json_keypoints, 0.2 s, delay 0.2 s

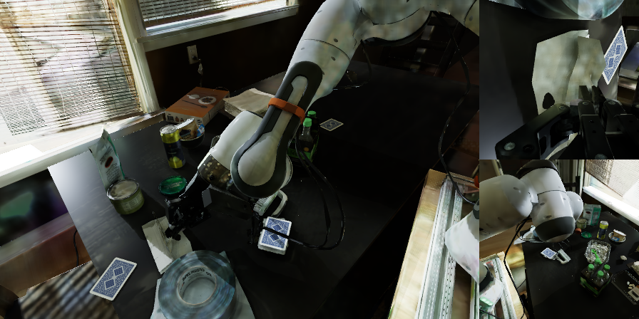R 574 297 49, 30 66 -69, 25 65 72, 8. Camera 193 488 554, 50 -62 -61, -80 -60 -5
{"arm": {"points": [538.5, 218.0, 132.3, 570.4, 287.6, 38.9, 577.6, 305.8, 59.1]}}

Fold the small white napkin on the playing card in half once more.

{"arm": {"points": [537.0, 209.6, 112.9, 572.7, 283.5, 24.7, 577.5, 296.2, 39.6]}}
